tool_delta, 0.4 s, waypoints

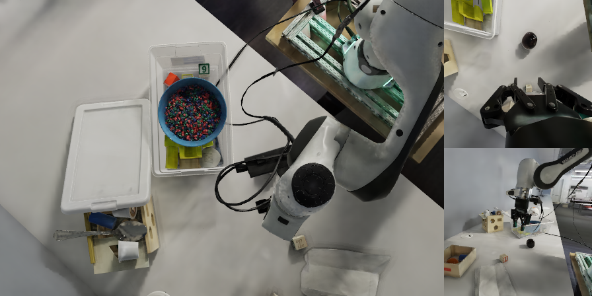R 145 1055 13, -1 100 -7, 96 2 28, 58. Camera 1204, 0 99 13, 100 0 0

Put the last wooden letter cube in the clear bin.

R396528563497507496499
